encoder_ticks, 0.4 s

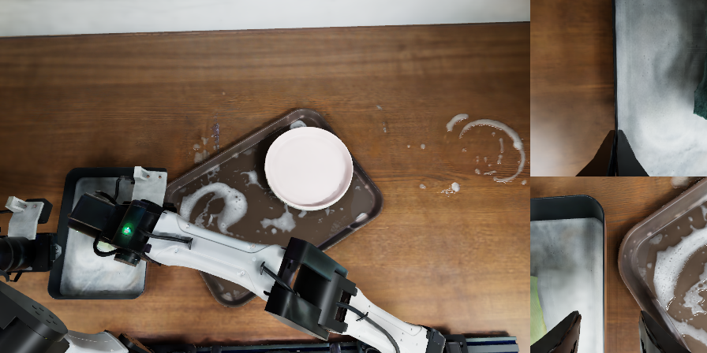R joints 67 139 124 -57 23 69, 270 230 82, 46 12 -88, -3 -99 -15, 42. L joints 50 96 54 -47 18 52, 212 426 41, 24 -19 -95, -3 -98 19, 3. Camera 32 21 894, 35 -1 -93, -3 -100 0
2812,3628,3460,1397,2311,2832,42,2620,3139,2661,1511,2250,2639,3

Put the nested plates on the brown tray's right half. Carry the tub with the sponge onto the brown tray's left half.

2812,3675,3484,1422,2332,2830,43,2620,3139,2661,1511,2250,2639,0
